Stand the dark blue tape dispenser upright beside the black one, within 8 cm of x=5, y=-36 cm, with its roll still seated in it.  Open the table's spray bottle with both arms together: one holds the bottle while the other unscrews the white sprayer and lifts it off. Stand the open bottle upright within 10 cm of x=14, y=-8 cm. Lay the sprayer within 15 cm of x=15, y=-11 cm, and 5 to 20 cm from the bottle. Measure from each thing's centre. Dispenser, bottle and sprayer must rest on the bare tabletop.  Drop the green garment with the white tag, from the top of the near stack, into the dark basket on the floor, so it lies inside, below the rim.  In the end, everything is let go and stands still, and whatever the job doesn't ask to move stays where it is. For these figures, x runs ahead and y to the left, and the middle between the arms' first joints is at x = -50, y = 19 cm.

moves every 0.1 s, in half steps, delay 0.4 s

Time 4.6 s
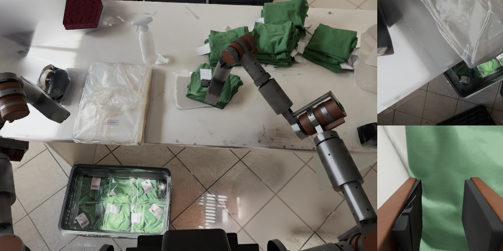C563 R526741405490598517533487593015e589695346 L394709370499596529577519439072e348698334

hold
hold
hold
hold
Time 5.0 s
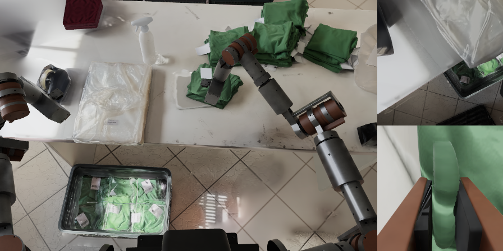C563 R526741405490598517533487593010e589694346 L394709370499596529577519439072e348698334

R501482498
R500464496499498502491
R498436490500496504491
R500408487501496507491
R497396483500494509491
R496390480500494509491
R482398467500492509491
R470404450499490511491
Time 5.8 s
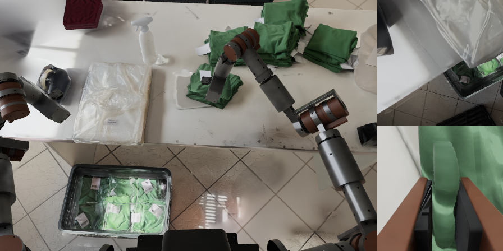C563 R525733403488598516532488594010e589690346 L394709370499596529577519439072e348698334

R449434427499486520491
R430462409499482526491
R425488402497480525491
R423506401496482522491
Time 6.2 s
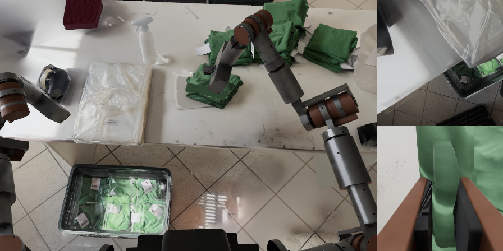C563 R523708395479597514526491596010e590682346 L394709370499596529577519439072e348698334

R420510398496482522491
R419510399499482521491
R417518405498480523491
R412526407497480525491
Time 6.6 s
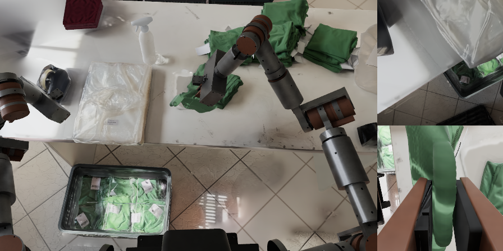C563 R509702377462592510515496599010e589686346 L394709370499596529577519439072e348698334

R414538421498484519491
R412548429497486516491
R414556443497490512491
R419562457498492508491
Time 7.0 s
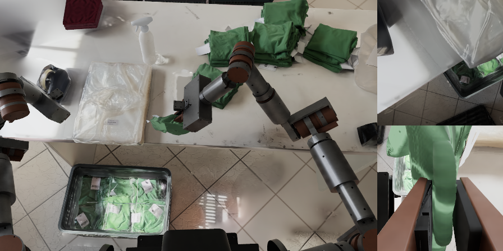C563 R488706354443582501500499600010e582700344 L394709370499596529577519439072e348698334

R420568468499492506491
R419574475497494505491
R422574478497494505491
R423576481499494506491
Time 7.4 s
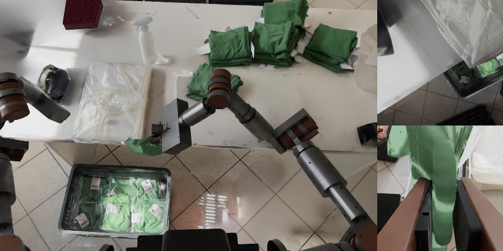C563 R469716342435576495492500600010e573712338 L394709370499596529577519439072e348698334

R425574482499494506491
R432570481497494505491e472514475
R446550483497496505491e480502486
R467534491
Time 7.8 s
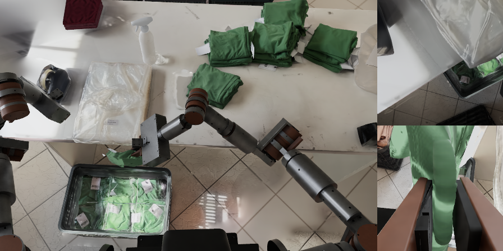C563 R454730338432573492488500599010e566719332 L394709370499596529577519439072e348698334

R485516495
R496504498
hold
hold
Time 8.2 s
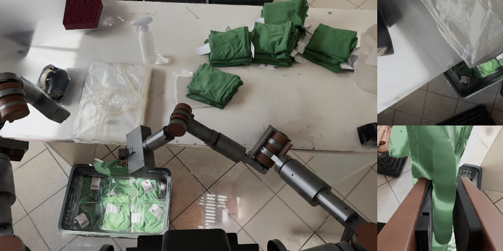C563 R440744335430570489485501599010e561723327 L394709370499596529577519439072e348698334

hold
R500500500500500500533
R500500500500500500533
R500500500500500500518
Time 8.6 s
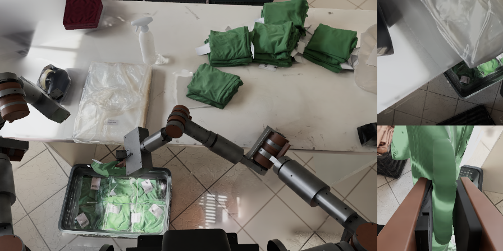C563 R439744335430570489485501599010e560723327 L394709370499596529577519439072e348698334

hold
hold
hold
hold
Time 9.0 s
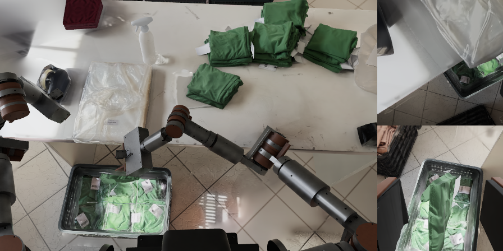C563 R439744335430570489485501599042e560723327 L394709370499596529577519439072e348698334

hold
hold
hold
hold
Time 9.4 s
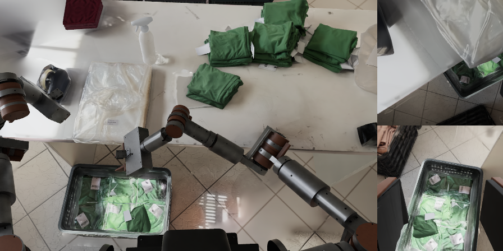C563 R439744335430570489485501599042e560723327 L394709370499596529577519439072e348698334

hold
hold
R513488502 L491502514501494498474
R525476503501498498500 L484504528504488495474
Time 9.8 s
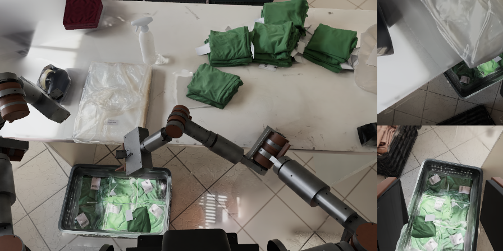C563 R439744335430570489485501599042e560723327 L394709370499596529577519439072e348698333

R547454505502496496500 L471508551506480492491e464488478
R566436510502496496500 L460510570507472490500e460486477
R586418515503496495500e556452549 L448512577507468490500
R599406516503496493500e562438552 L450512581508468488500
R613402523503496493500 L450512582510466489500
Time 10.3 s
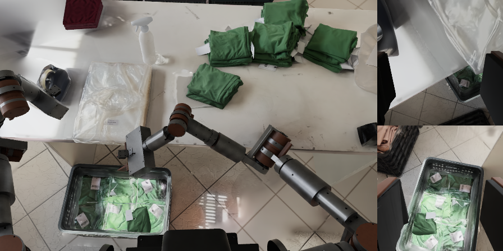C563 R445740334431571487483501598042e564721330 L391709377501595532583517447047e345698332

R617410525503496493500 L452514581508466488500
R623422534503496495500 L452514581508466488500
R629432541 L453512580508466488500e519516511
R631448547 L455512576508470488500e524514514
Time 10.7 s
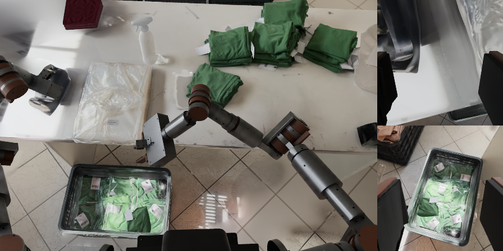C563 R463723337435575486479501598042e574713338 L382711392500593537593513467046e341698329

R639462553 L459512576508470488500
R638474555 L471508552506478492500
R637482557 L481504535504486495500
R641488552 L489502519501492498500
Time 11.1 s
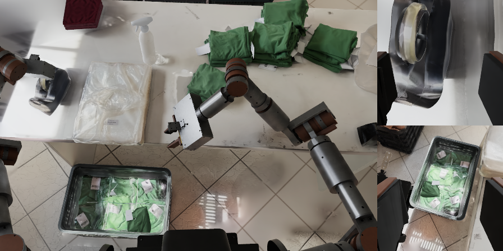C563 R493706345438577485477501597042e593705345 L370714412497590544600505496046e343700330

R643490548
R647496546503500495500 Le509510504
R647498539505496489500 Le509514504
R647502530503494488500e579486482
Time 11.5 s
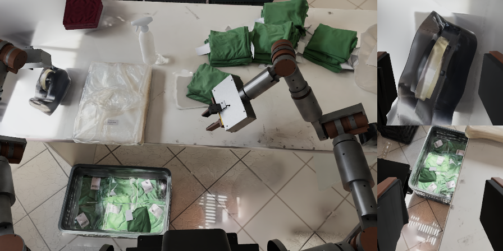C563 R524701356437577485477500597042e615703347 L364717421495589545600501509046e346701332

R645504527503494490500e580486476
R645506525503494490500
R647506521503494490500
R650506521503496490500
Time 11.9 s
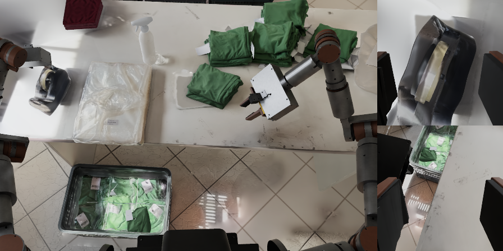C563 R556701363443581485473498596042e635701344 L365715421496589546600500509046e347701333

R650508521503496490500e583464456
R645508521503494490500e575458454 Le510512503
R650506521503496490500 Le512512503
R625504517502496492500
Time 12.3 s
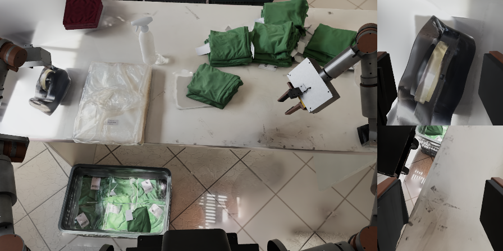C563 R588703368451585484467499594042e652697337 L365715421496588546600500509046e348701333

R604504514502498492500
R571502509503498495500e527466475
R546500506e521468479
R526500501
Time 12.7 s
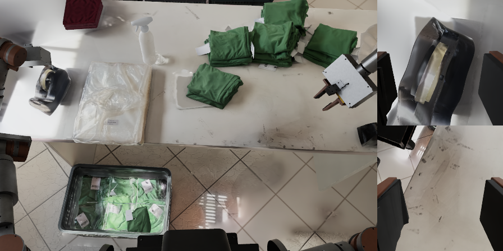C563 R618705372458589483462499593042e665690329 L365715421496588547600500509046e349702333

R506498501
hold
hold
L504506515502510501500
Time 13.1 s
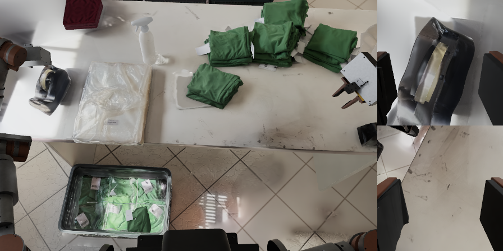C563 R629705374460590483461500592042e669685326 L365715421496588547600500509046e349702333

L506510529501518503500
L507518554500532504500
L513526575502546505500
L514528578504548506500
L515532580502550505500
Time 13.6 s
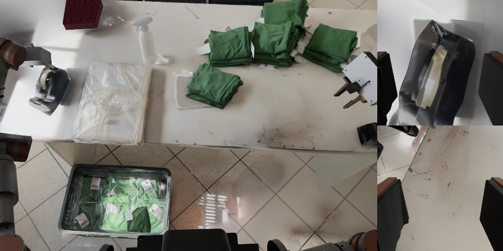C563 R629705374460590483461500592042e669685326 L365717424498589546600502502046e350701334

L510534558500536504500
L509532533499520502500
L507550519496510500500
L506568512494502499500
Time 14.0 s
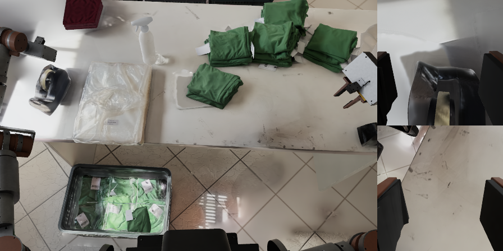C563 R629705374460590483461500592042e669685326 L367725441511588546593507464046e355696337

L503574504494500499500
L501576498494500499500
L501560498
L501546498496500498500
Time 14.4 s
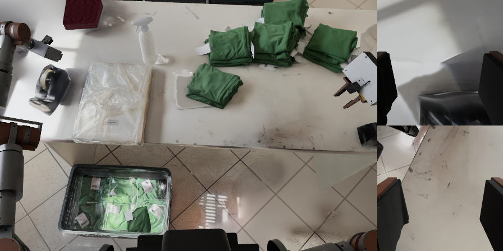C563 R629705374460590483461500592042e669685326 L369734447515589544589507456046e362691341

L501526498e513502504
L502506501
L502500501
hold
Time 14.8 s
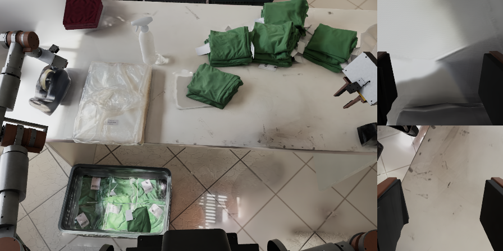C563 R629705374460590483461500592042e669685326 L369747447515590541589505456046e364695341

hold
hold
hold
L499500493
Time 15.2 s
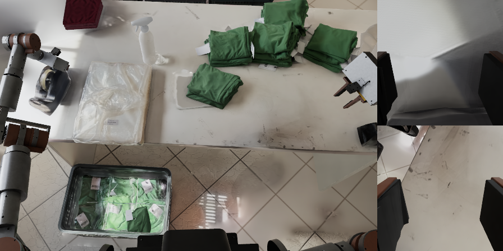C563 R629705374460590483461500592042e669685326 L369749447516590540590504456046e365696341

L495498487
L493502483
L493502483
L494502484497500501500
L493500483495500502500
L491496478494500499500
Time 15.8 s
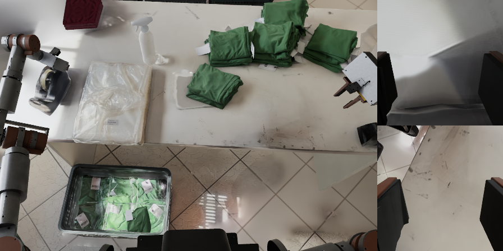C563 R629705374460590483461500592042e669685326 L369747445516590541590504456046e362699340

L489498472492500498500
L487498467494498499500
L486496460496498500500
L485498457
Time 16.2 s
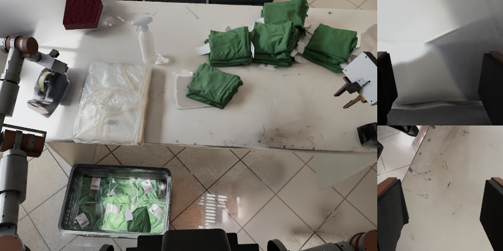C563 R629705374460590483461500592042e669685326 L368747441517591538590502455046e359702338

L483498456
L483500456
L483500456
L484500455
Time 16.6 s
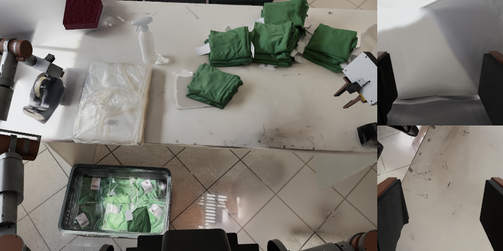C563 R629705374460590483461500592042e669685326 L366746433517592535590500457046e353705335

L486498456
L486500456
L486500456498502499500
L488498456
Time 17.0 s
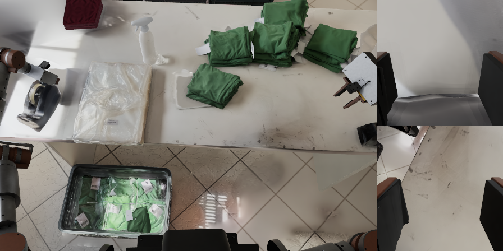C563 R629705374460590483461500592042e669685326 L363745424516592535590501456046e346711329

L488498456
L489496457502502501500e482522473
L488498455499504502500e480522473
L489500462
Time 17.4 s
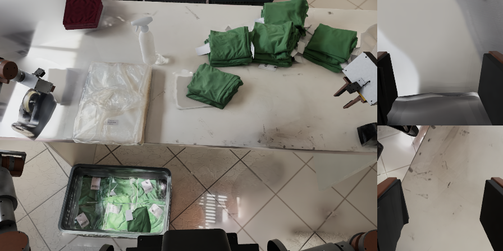C563 R629705374460590483461500592042e669685326 L360745414517592534590499456046e339716323

L489498468
L495498482
L496502494
hold
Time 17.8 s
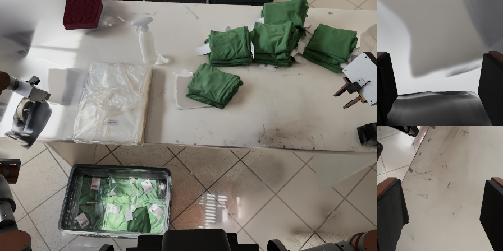C563 R629705374460590483461500592042e669685326 L358744406517593534589500454046e335719318

hold
L502482501500498496500
L502466501500496491500
L502438505500490482500
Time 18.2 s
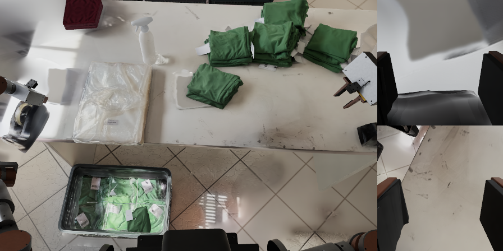C563 R629705374460590483461500592042e669685326 L357744403517593533589500454046e334719316

L502410510502486477500
L503398504501484474500
L504398497500482471500
L501426474501480470526
L498454448502480468526
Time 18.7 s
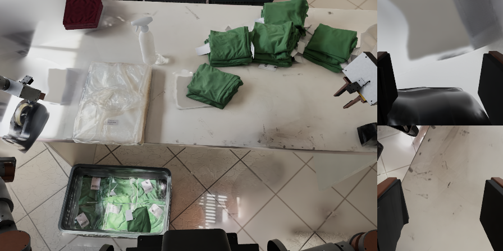C563 R629705374460590483461500592042e669685326 L358733404526590534591489460046e334715318

L491478416502478463508
L491492389500476458500
L489498379501474456500
L489498379501472456500
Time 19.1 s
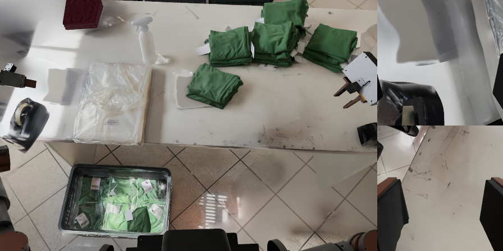C563 R629705374460590483461500592042e669685326 L358715398541582539591467474072e333714316

L489500379499472455500
L490498382501472456500
L483512392502472454500e527586429
L475528404501470452500e530588414
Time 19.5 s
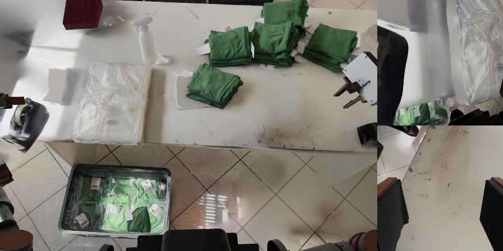C563 R629705374460590483461500592042e669685326 L356713376555568548581442489072e332729306

L466560426506472450500
L462576453516474452500
L457596475517474450500e605592437
L452608490517474450500e604576439
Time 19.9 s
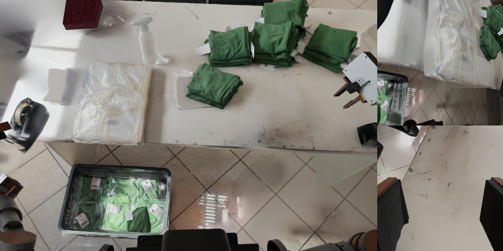C563 R629705374460590483461500592042e669685326 L352715349565544562552415505072e342751293

L458604491514478458500
L464592492512480461500
L482562505508488473500
L499540517505494485500
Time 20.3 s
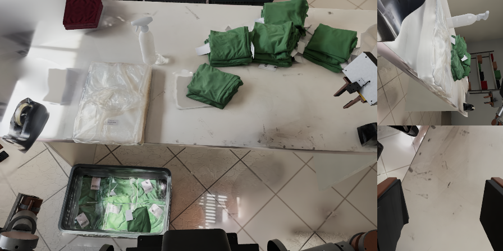C563 R629705374460590483461500592042e669685326 L344731342563516576523403501072e357767282

L508522524502496492500
L516512527
L512504517
L505500504
